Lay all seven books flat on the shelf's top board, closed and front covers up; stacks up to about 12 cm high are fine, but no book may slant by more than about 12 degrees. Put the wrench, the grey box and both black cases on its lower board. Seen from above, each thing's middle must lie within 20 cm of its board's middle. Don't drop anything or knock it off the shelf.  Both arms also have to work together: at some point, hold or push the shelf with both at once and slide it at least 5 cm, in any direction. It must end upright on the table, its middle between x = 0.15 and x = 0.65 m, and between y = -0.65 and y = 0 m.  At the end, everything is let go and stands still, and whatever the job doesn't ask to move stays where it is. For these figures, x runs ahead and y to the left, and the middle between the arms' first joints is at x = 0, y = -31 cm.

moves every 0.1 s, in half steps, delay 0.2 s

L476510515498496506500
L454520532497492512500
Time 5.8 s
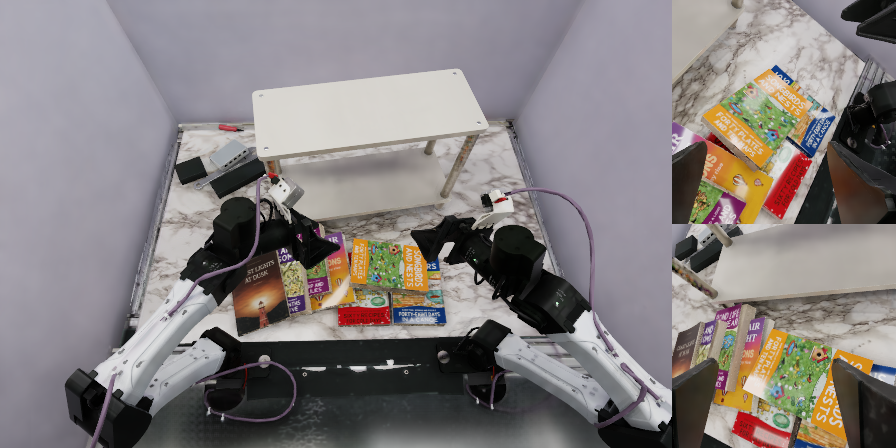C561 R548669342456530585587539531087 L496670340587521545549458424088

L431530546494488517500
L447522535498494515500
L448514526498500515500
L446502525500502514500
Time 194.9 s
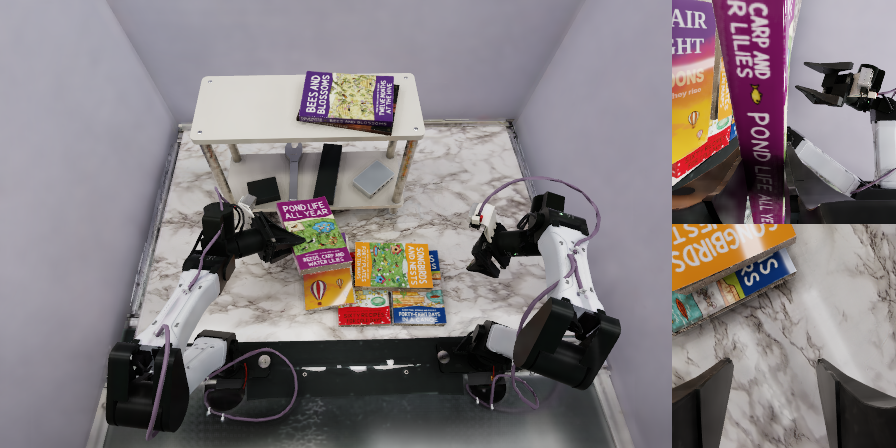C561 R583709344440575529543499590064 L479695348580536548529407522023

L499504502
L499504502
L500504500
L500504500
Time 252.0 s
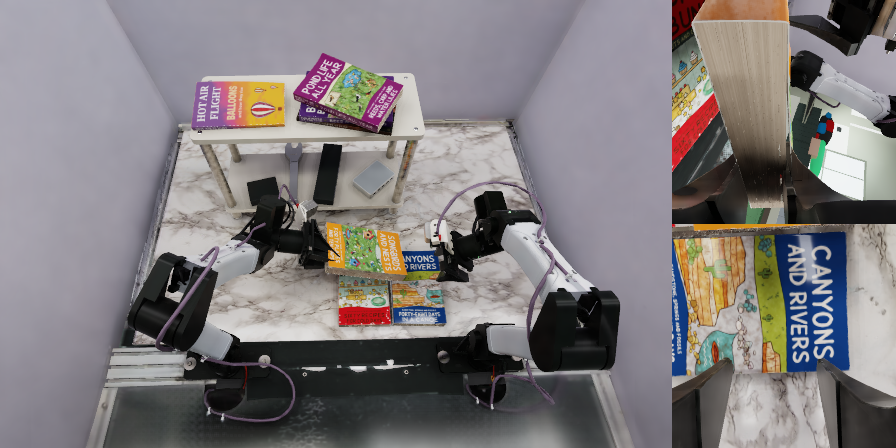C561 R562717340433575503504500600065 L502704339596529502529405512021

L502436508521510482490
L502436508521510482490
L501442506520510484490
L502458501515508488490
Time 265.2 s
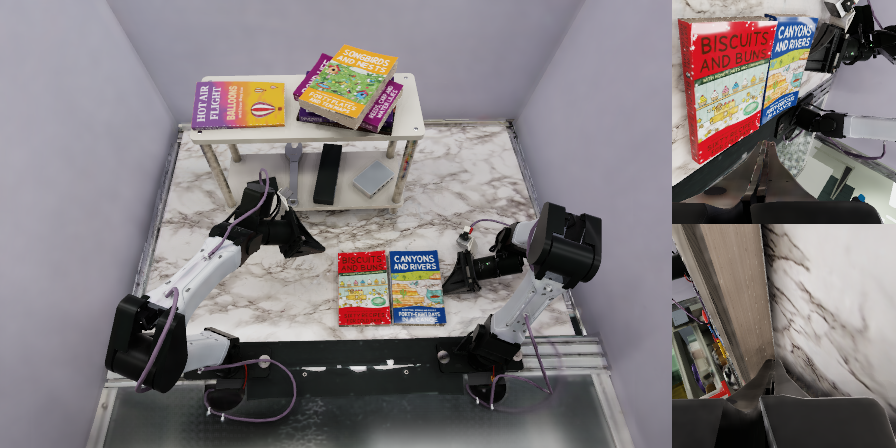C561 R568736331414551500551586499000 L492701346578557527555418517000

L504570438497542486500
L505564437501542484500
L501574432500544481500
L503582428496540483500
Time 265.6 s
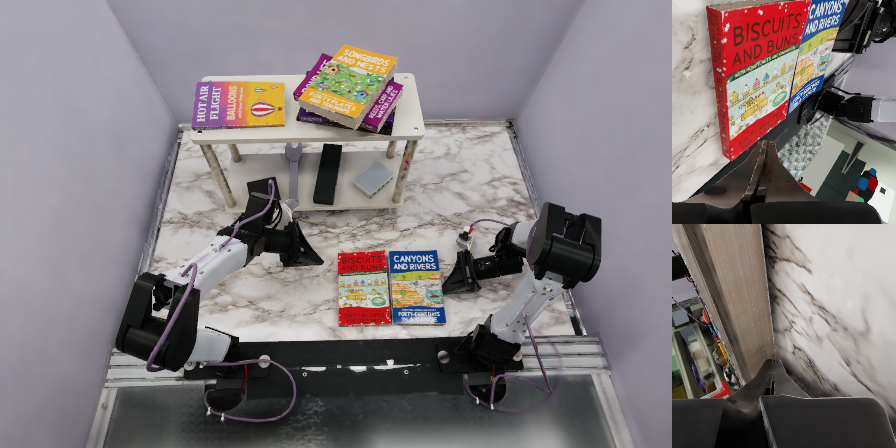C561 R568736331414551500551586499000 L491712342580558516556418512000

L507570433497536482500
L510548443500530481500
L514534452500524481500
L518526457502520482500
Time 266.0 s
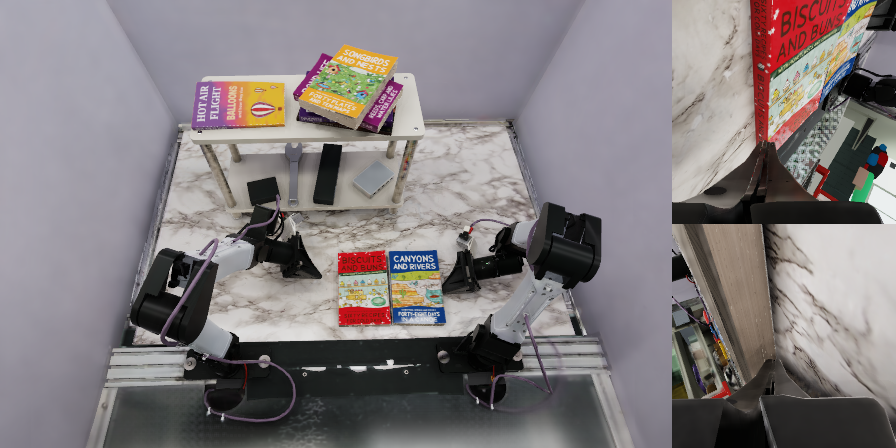C561 R568736331414551500551586499000 L490725338582557506557418508000

L521526456499518483500
L517518454496518483500
L517514454495518485500
L516510453492516486500
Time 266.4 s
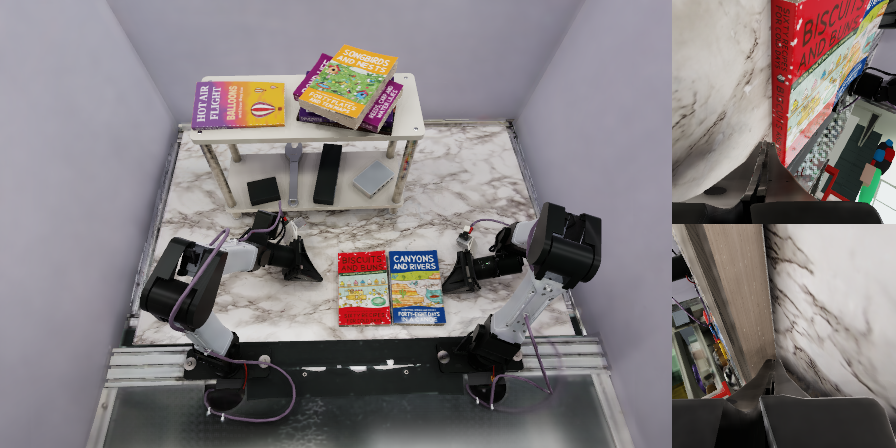C561 R568736331414551500551586499000 L490730338583556506556417504000

L516512449492516486500
L516516446490516486500
L516518446489516488500
L514514448489516488500
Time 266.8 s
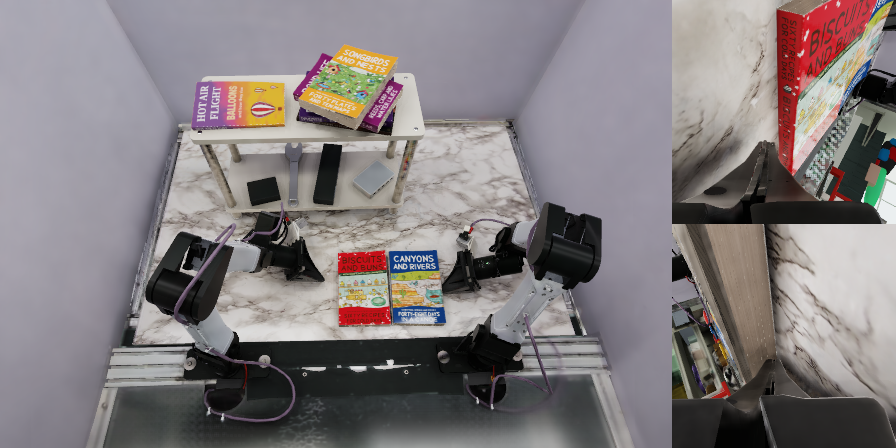C561 R568736332414551500551586500000 L492733339583555506555416502000

L513506449489514488500
L509502449489514488500
L509500449489514488500
L508500446489514488500
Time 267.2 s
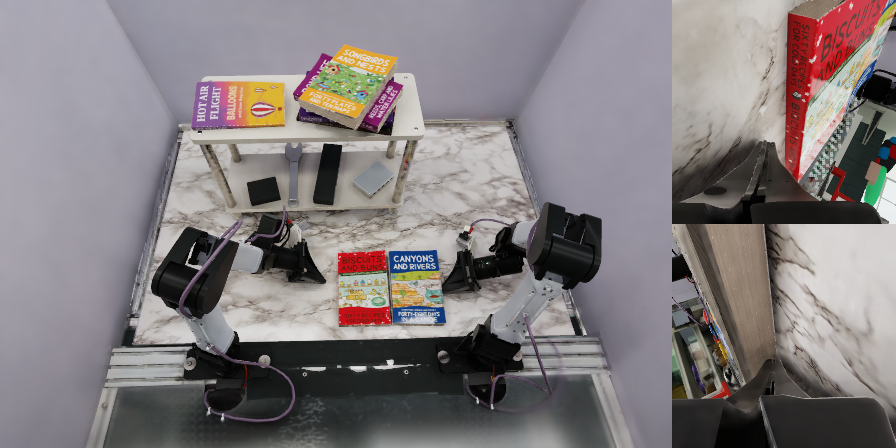C561 R568736332414551500551586500000 L492735339584555506555416501000

L507500445488514490500
L507500445488514490500
L505498451488514490500
L506492468492512490500
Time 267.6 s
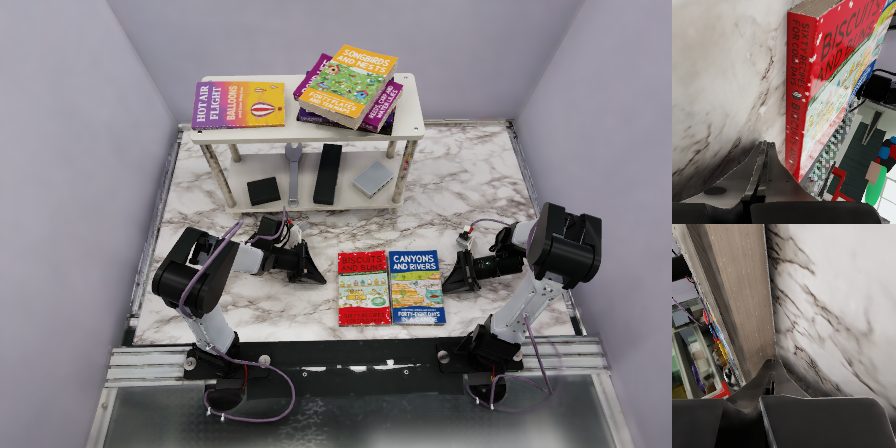C561 R568736332414551500551586500000 L493735337584554505554416502000

L505492482495508492500
L502494489499504494500
L500498493
hold
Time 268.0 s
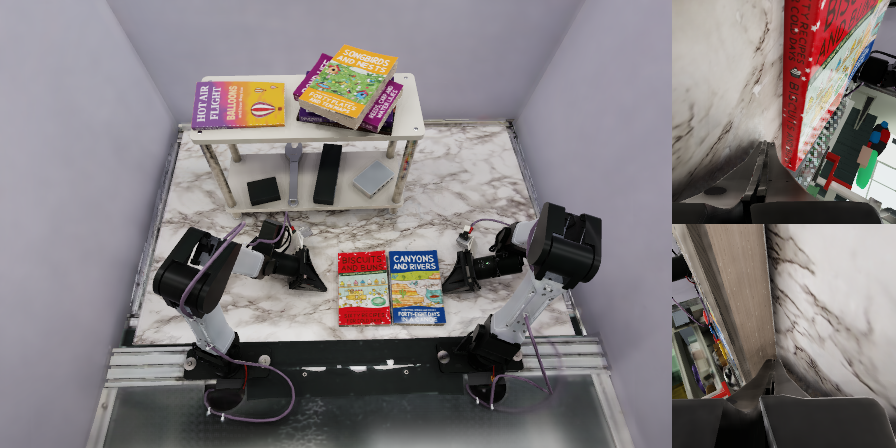C561 R568736332414551500551586500000 L493735333586551499551414503000

hold
L501498506
L501500506
L500500504
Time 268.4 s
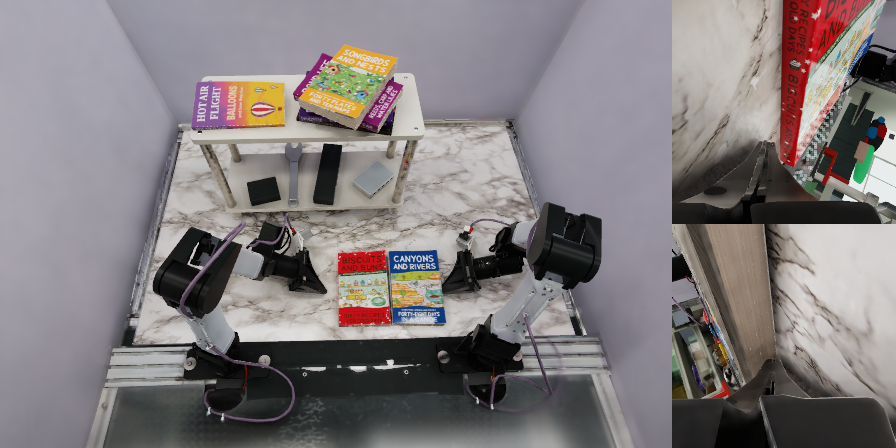C561 R568736332414551500551586500000 L493735332587550498550413503000

L500500504
hold
hold
L512500503
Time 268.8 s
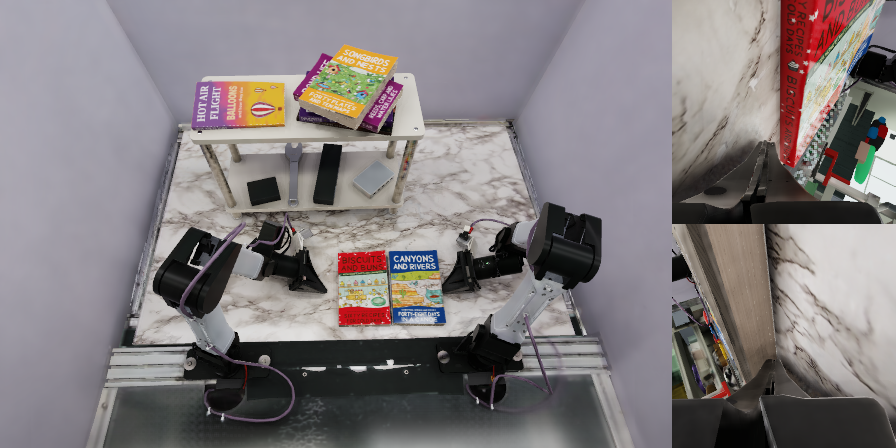C561 R568736332414551500551586500000 L494735332587550498550413503000

L526500504
L536500506
L540502509498498503500
L538504515500496504500
L539502520500494504500
L542498527503492502500
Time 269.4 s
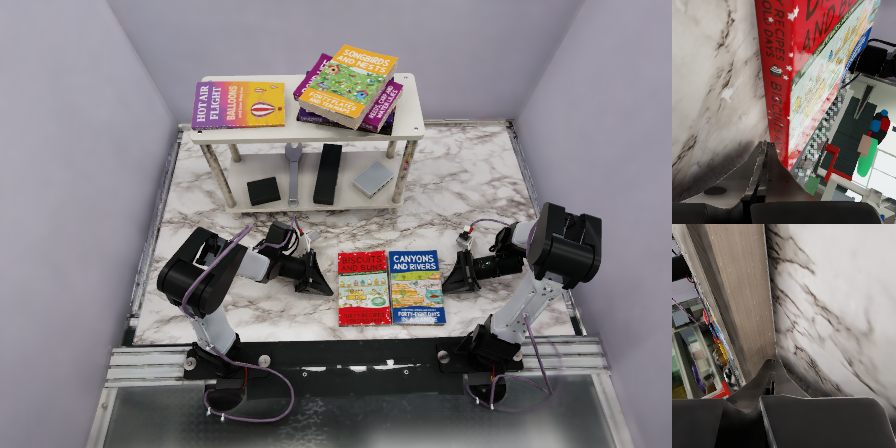C561 R568736332414551500551586500000 L498735330587549495549413501000

L544496531503492502500
L533496530504490500500
L526494531504492500500
L517476530506492499514
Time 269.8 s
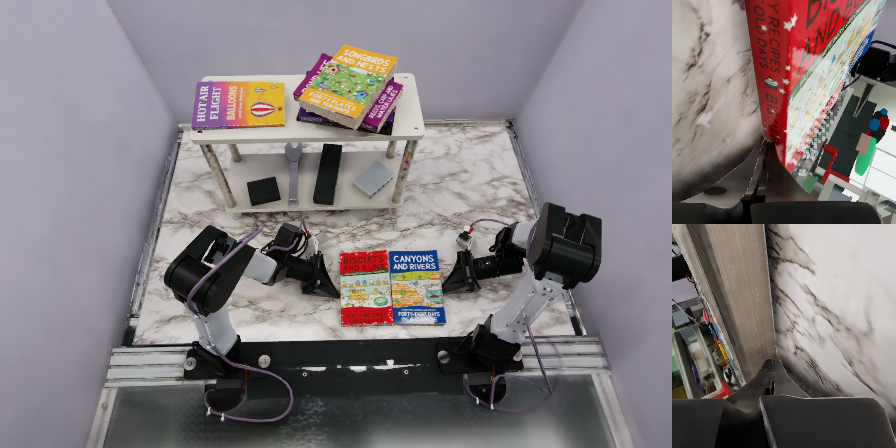C561 R568736332414551500551586500000 L503735329586550494550414502000

L515458529507494497509
L517442530508494484537
L521428530508494472530
L534418529510496459535
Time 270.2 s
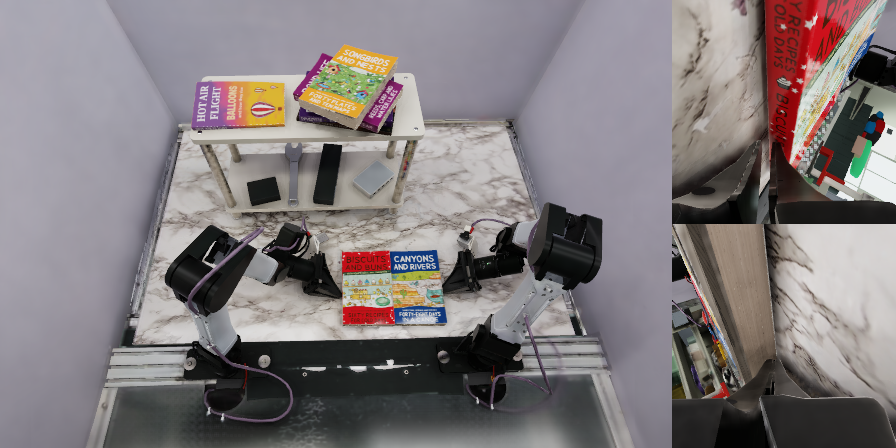C561 R568736332414551501551586500000 L503735329586551494551414505011

R493498500 L547422523511496453516
R491498499 L559414523513498449510
R491498499 L568412524515500450500
R491498499 L568418524515498462510
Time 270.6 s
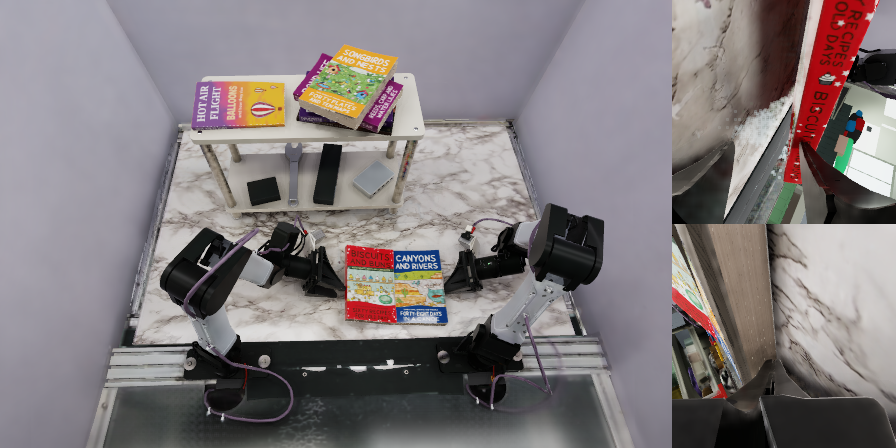C561 R569736332415552502552585500000 L504729330592540496540409509048

R491498499 L562430523513494473509
R491498499 L548442521508490484521
R491498499 L537446524504490490515
R491498499 L531446527503490492525
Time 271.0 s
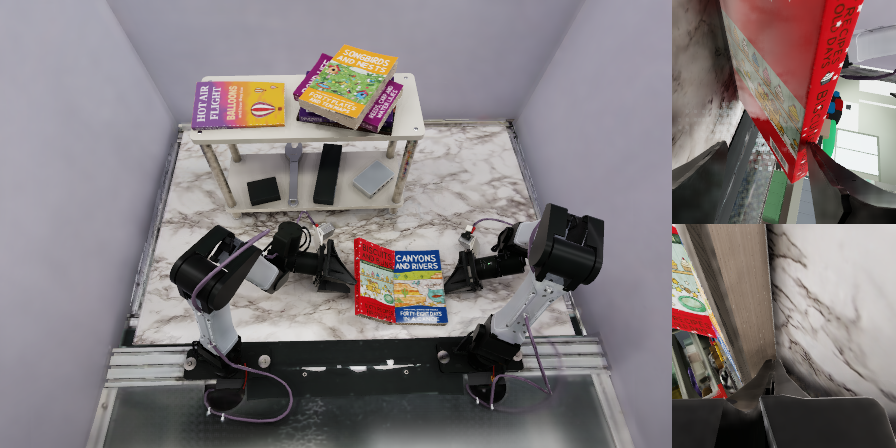C561 R569736332415552502552585500000 L511719330597522494522403503060

R493498500 L530436531505490492515
R496498500 L527438529507492493511
R496498500 L523446527509492494500
R496498500 L522464528508492505494
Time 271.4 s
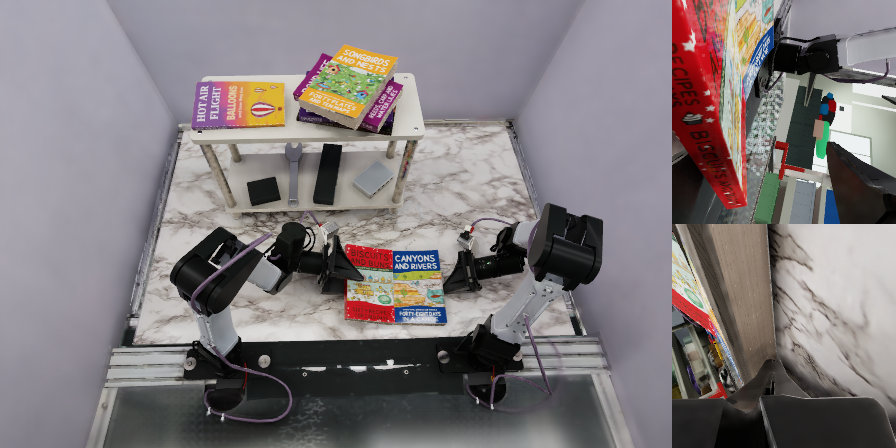C561 R569736332415552501552585501000 L514716330598521494521402506087

R497498501 L523480527509492520494
R497498501 L526490526510492533489
L524498525513494544493
L519510522511494550488
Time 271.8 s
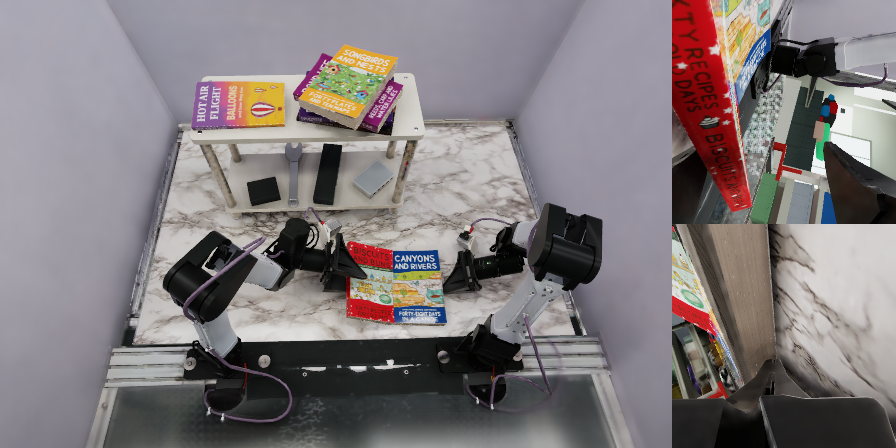C561 R568736332414552501552586501000 L516715330597526494526404507081

L513522520510494556492
L501526517508494543473
L492522516510494530478
L486518515509494515464
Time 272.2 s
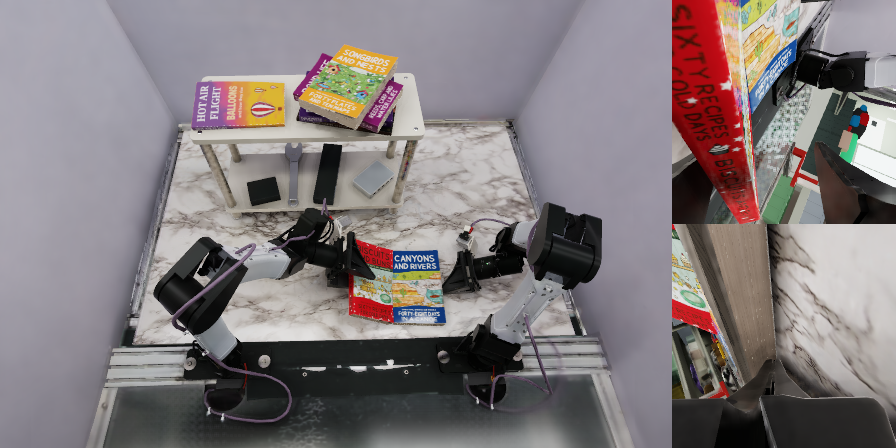C561 R568736331414551500551586500000 L519716331589545494545411504066

L488512516507496507478
L489508517509496501466
L489512514507496500480
L490510512507496500478
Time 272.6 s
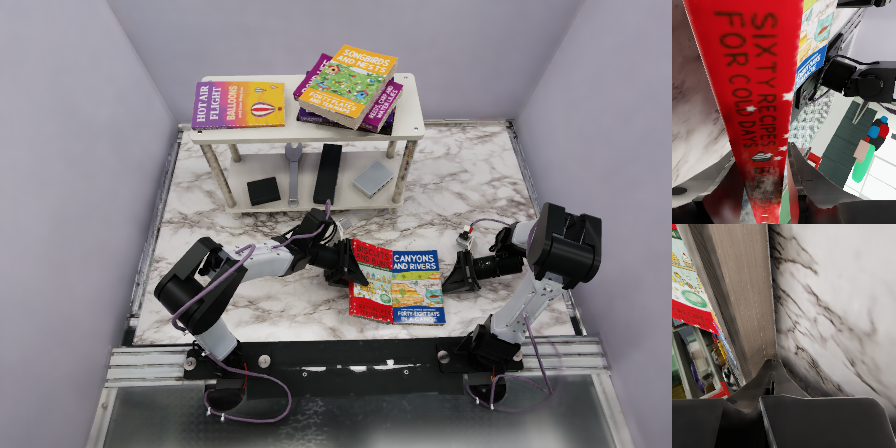C561 R568736332414551500551586500000 L517720331584554494554416503026

L498500515504496498482
L498500515503496499482
L498498515503496499482
L498498515
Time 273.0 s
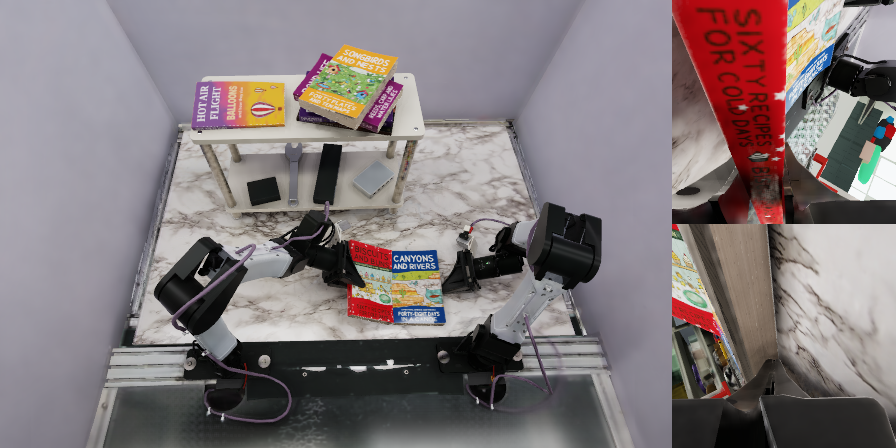C561 R568735332414550500550586500000 L516722330584554495554416501019

L493466515501496491490
L490436515501496484490
L488404511501496477490
L492376502502500471490
L495356492501504465490
L495354490499506464490
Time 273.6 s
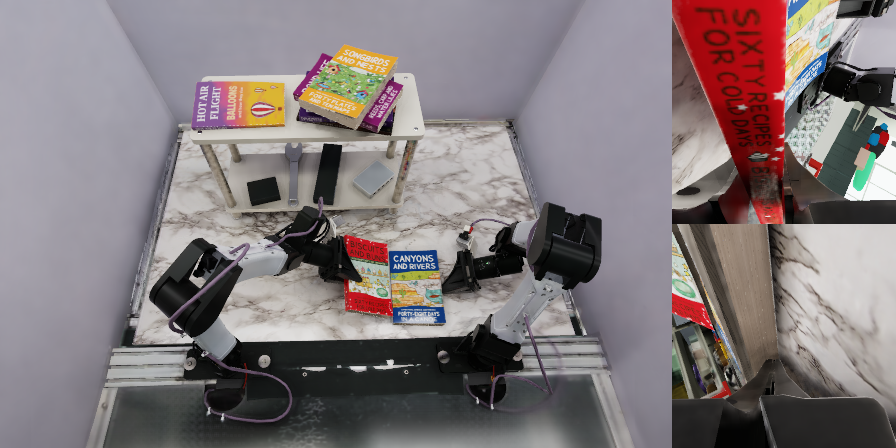C561 R568735331414550500550586500000 L514718334585552499552415503019

L498390489497506472490
L503420492498506480490
L506442494500506486490
L507450497501506487490
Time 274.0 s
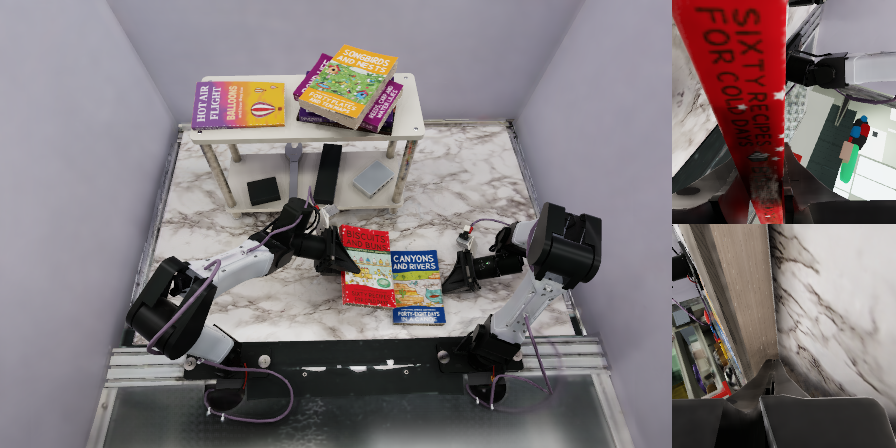C561 R568735331414550500550586500000 L512705333591542500542409503019

L508450498503506488490
L507450500503506488490
L506452502505504489490
L505460503506502490490
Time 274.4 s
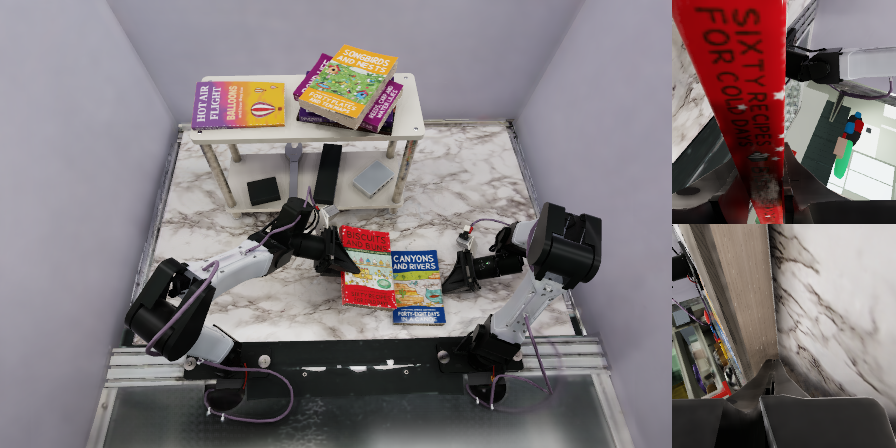C561 R568735331414550500550586500000 L512704332591541498541409505019

L503476502506502494490
L502494501
L502502504
L502506504
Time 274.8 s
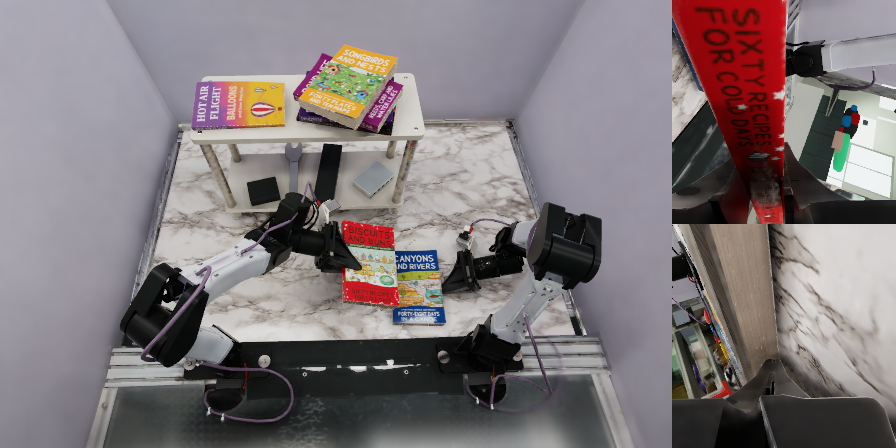C561 R568735331414550500550586500000 L513698332593537497537407503019

L501508503
L501508503
L501508503
L501508503
L501508503
L501506503
L501506503
L501506503
L501506503
L501504503
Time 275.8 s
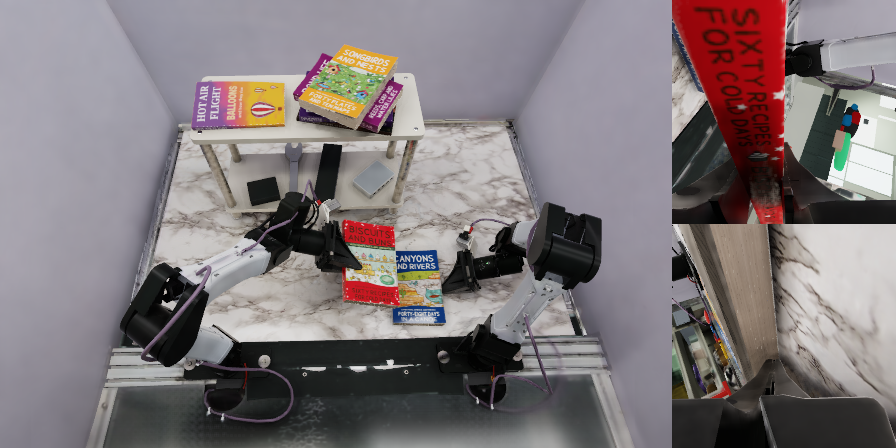C561 R568735331414550500550586500000 L513697332593536497536407502019

hold
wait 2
L485456493506490499490
L469412485509480496490
L452370482514470492490
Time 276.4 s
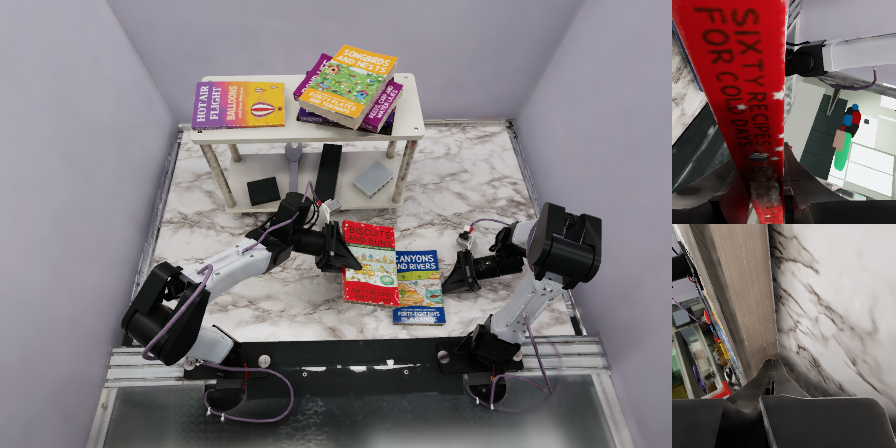C561 R568735331414550500550586499000 L513698333593537497537407502019

L444340481516464489490
L439344492511458486490
L438362504503452488490
L435378513497448486490
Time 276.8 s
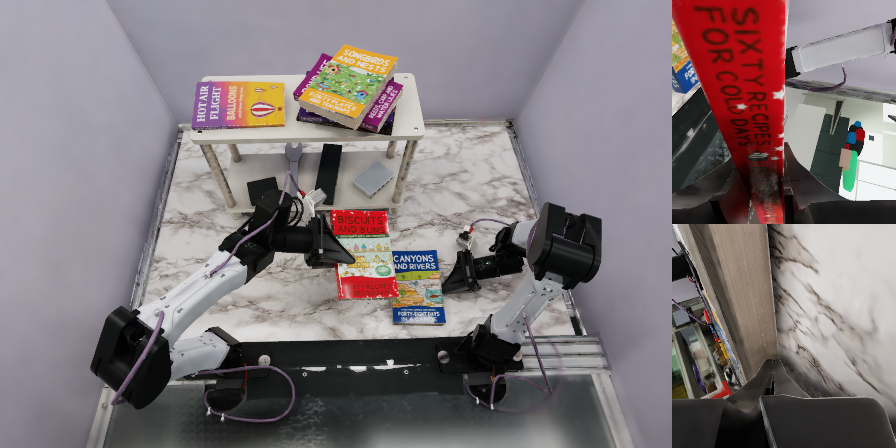C561 R568735331414551500551586499000 L508679330595530512531405494019

L433380519495446485490
L433376526497446482490
L433372531500444478490
L431374537501444477490
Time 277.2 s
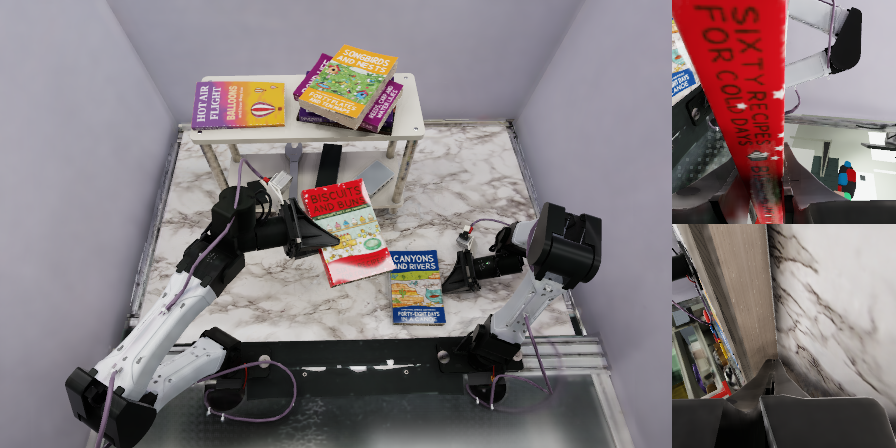C561 R568735331414551500551586499000 L499657331592521534525403494019

L429378540499444476490
L428382546500444474490
L426386553500442474490
L426394560500442474490
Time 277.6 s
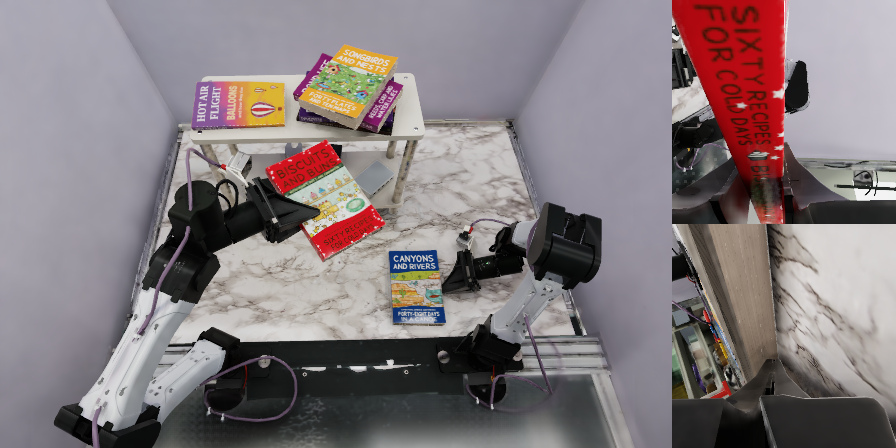C561 R568735331414551500551586499000 L489638336582511556516401495019

L425398569500442474490
L423412588497440475490
L421424602494440475490
L425446604494442480490
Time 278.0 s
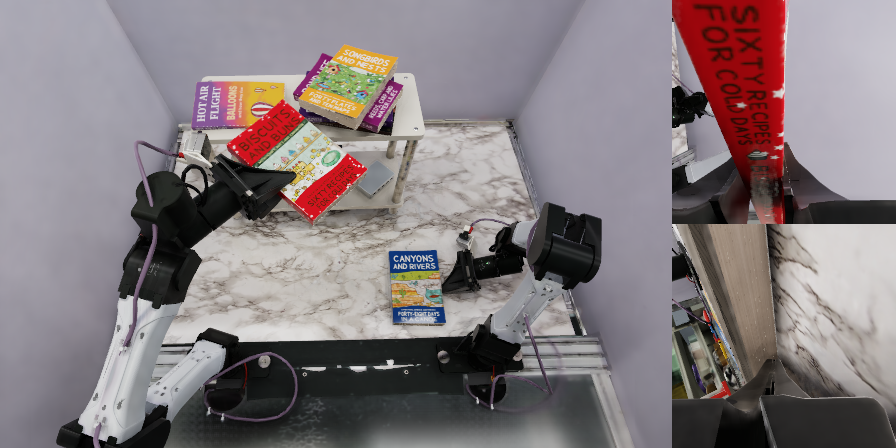C561 R568735331414551500551586500000 L480621343567500574507400494019

L428460599493446481490
L431470589495452485490
L434478586494454487490
L435484587496456488490
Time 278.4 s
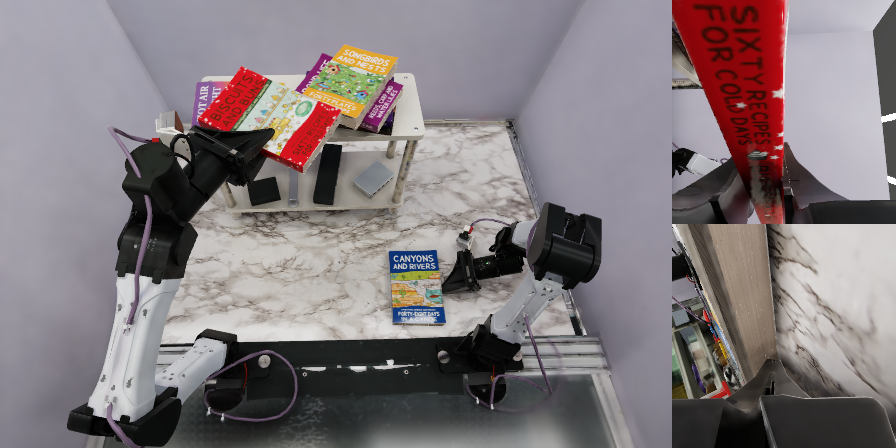C561 R568735331414551500551586500000 L471614358547500588502400499019

L437490588496456491490
L449490565498466492490
L448494564499466494490
L447496561499466494490
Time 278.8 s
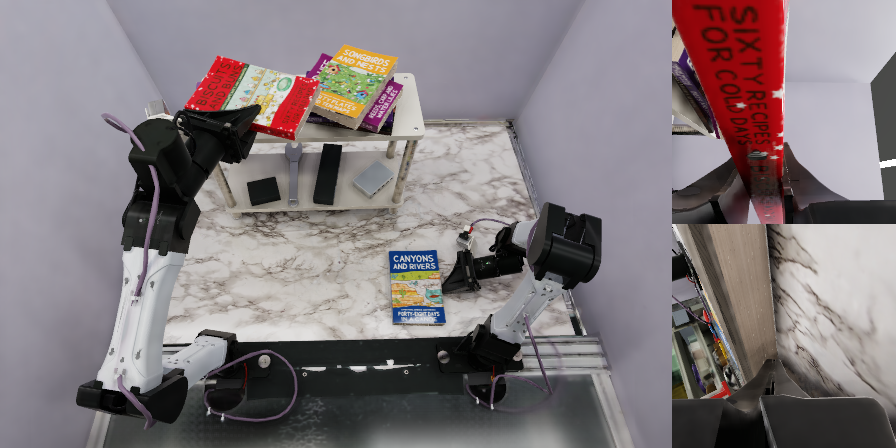C561 R568735332414551500551586500000 L464616371531505595500400505019

L443500571498464496490
L451500559499468497490
L454512558497470498490
L455520556496472500490
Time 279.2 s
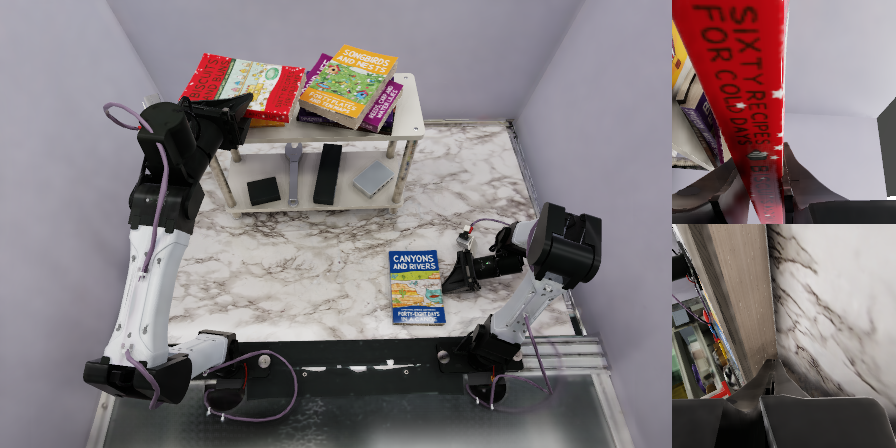C561 R568735332414551500551586500000 L458619381520510598500400510019

L456518558494472501490
L457526560492474502490
L463528555490476501490
L469522542493480500490
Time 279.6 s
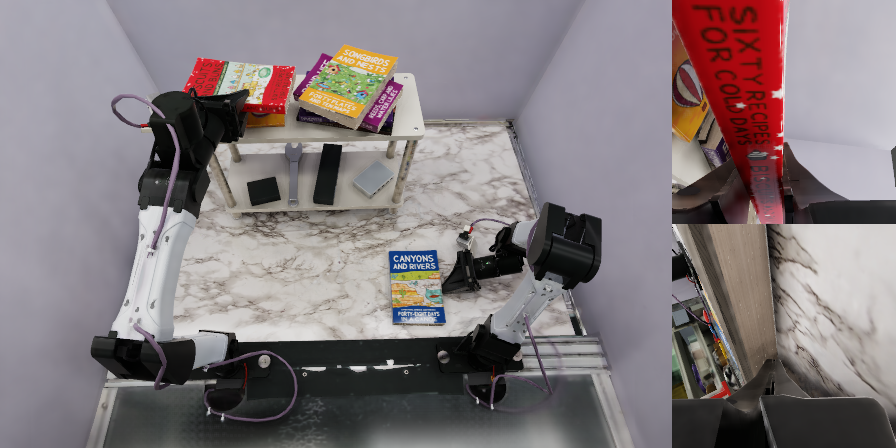C561 R568735332414551500551586500000 L454626390510517598501401517019

L472518532493484500490
L478510524496488500490
L480504520497488498490
L482500517498490499490
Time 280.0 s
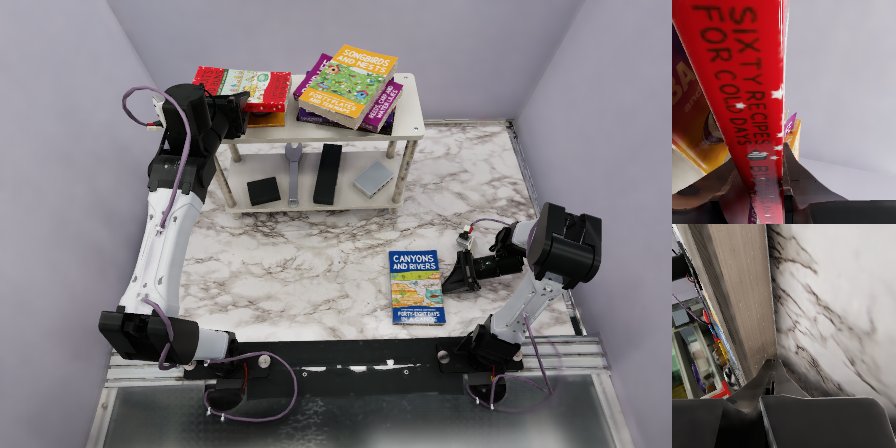C561 R568735332414551500551586500000 L452633397505526596501403526019

L485496512501490498490
L485494509501490498490
L484494506501490498490
L484500506499490497490
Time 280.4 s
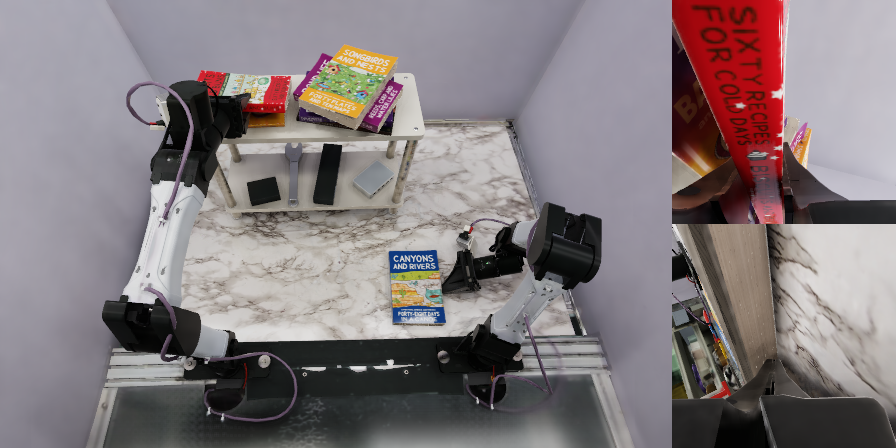C561 R568735332414551500551586500000 L452636400505530595502405530019

L483506508497490498490
L483510508497490498490
L483508508497490498490
L484508506497490498490
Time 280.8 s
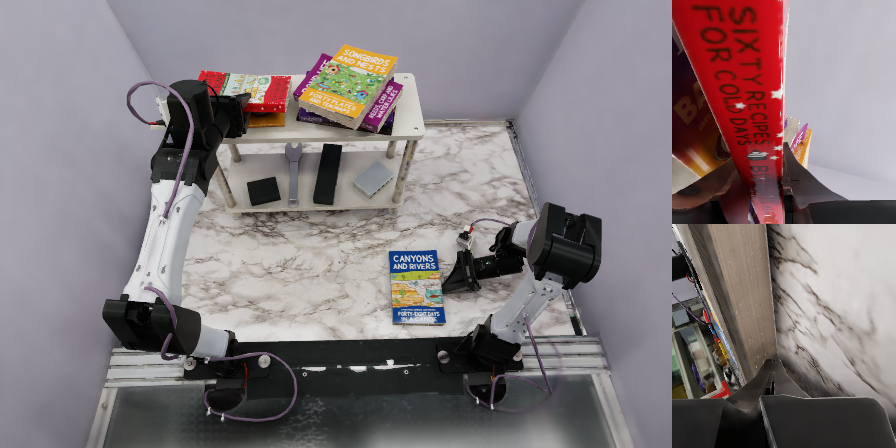C561 R568735332414551500551586500000 L452637400505530595501405530019

L484508506496490500490
L483508504496490500490
L483508504496490500490
L483508504498490499490
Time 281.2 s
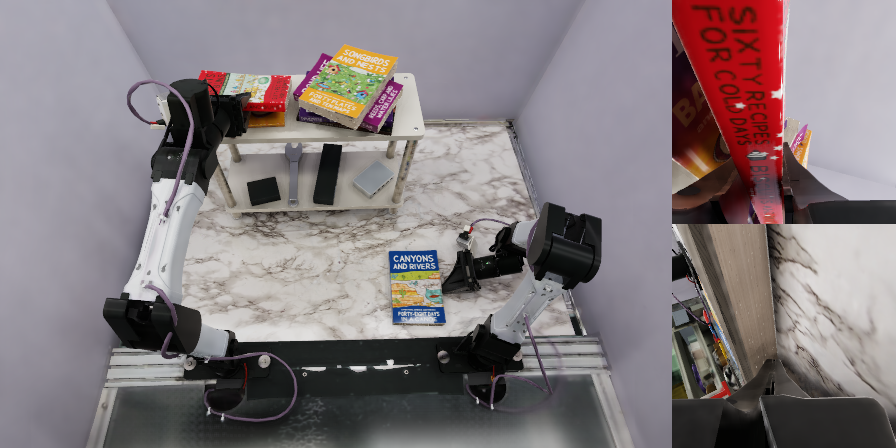C561 R568735332414551500551586500000 L452637400505531595501405531019

L483508504498492499490
L485508502497492501490
L486508503497494501490
L489508502497494501490
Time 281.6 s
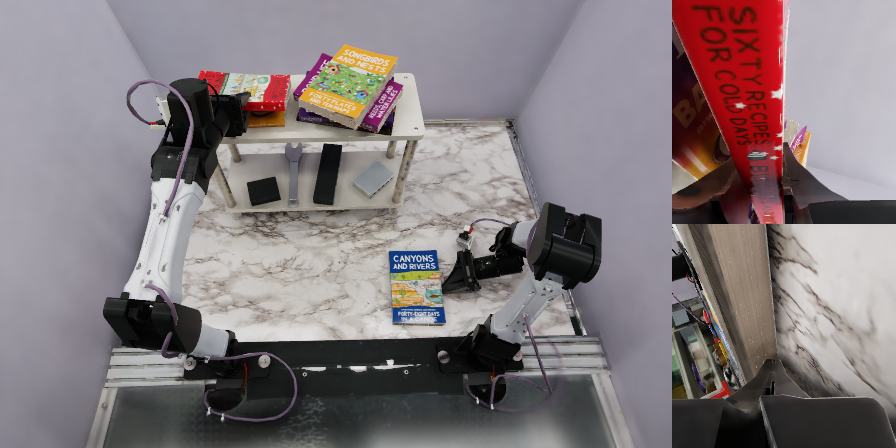C561 R568735332414551500551586500000 L452637400504531595500405531019

L494508501
L497508501
L500508500
L502508501
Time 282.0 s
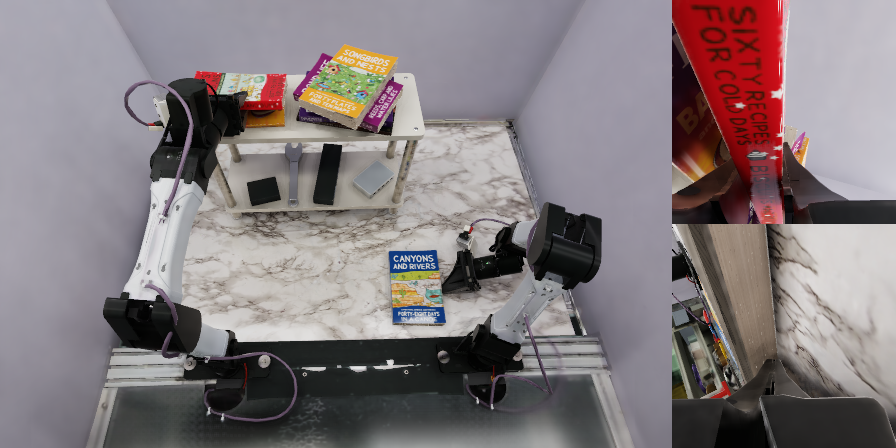C561 R568735332414551500551586500000 L450636401501531595499405531019

L503508499
L503508499
L503506499
L503506499
L503506499
L503506499
L503506499
L503506499
L503506499
L503506499
L503506499
L502508504493502500509
L501508506487502501500
L502510508483502501516
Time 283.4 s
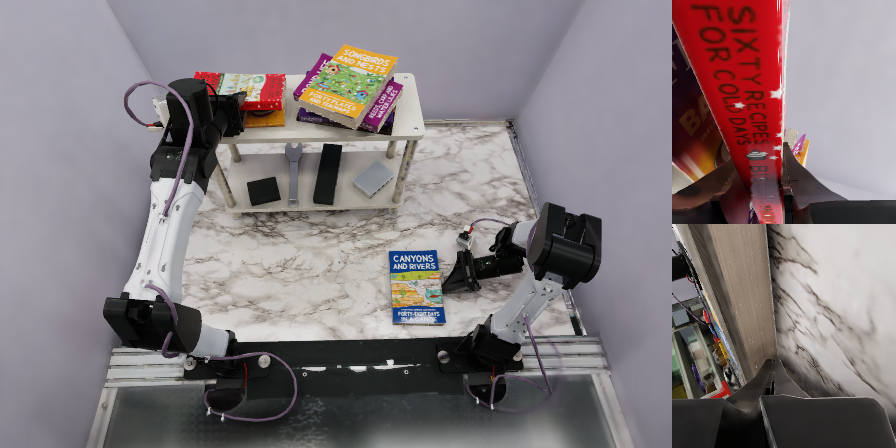C561 R568735332414551500551586500000 L450637401500531595499405531019

L502512511478502500515
L501512506478502500529
L502494501484502499518
L503482481491502499514
